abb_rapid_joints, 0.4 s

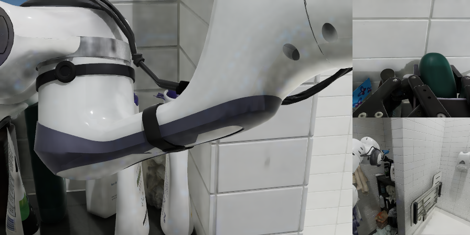R joints 20 58 17 -51 -84 132 -91, 877 334 204, 85 -27 -45, -30 -95 0, 44. Camera 112 444 459, 85 -37 -37, -40 -92 0
MoveAbsJ [19.5,57.7,17.2,-50.8,-84.2,132.1,-91.2], vmax, fine, tool0;
g_MoveTo 43.7;

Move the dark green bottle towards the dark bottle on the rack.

MoveAbsJ [19.5,57.7,17.2,-50.8,-84.2,132.1,-90.9], vmax, fine, tool0;
g_MoveTo 10.1;
